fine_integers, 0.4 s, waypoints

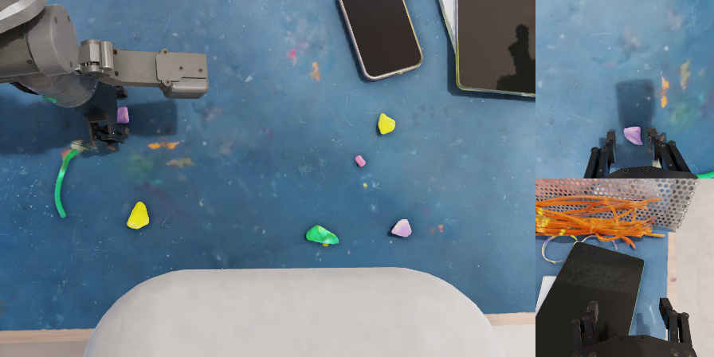R 474 -324 112, 79 23 -57, 27 -96 -1, 72. L 330 226 19, 1 -9 -100, -100 -10 0, 40. Camera 125 10 858, 15 5 -99, 2 -100 -4
47422,-32379,11219,-26425,-3504,-13832,7240,33048,22615,1928,22848,-20700,1070,3996

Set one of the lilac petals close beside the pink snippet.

47422,-32380,11219,-26425,-3504,-13832,7240,32921,22572,1358,22820,-20686,1040,1987
